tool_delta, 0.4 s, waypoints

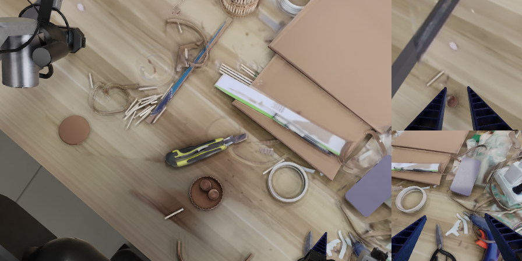R 312 908 -21, 32 62 72, 91 0 -41, 103. L -306 975 479, 7 82 57, 99 1 -13, 38. Camera 1023, 0 97 24, 100 0 0

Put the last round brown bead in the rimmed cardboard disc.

R500500500500500500501 L465489475500500500501
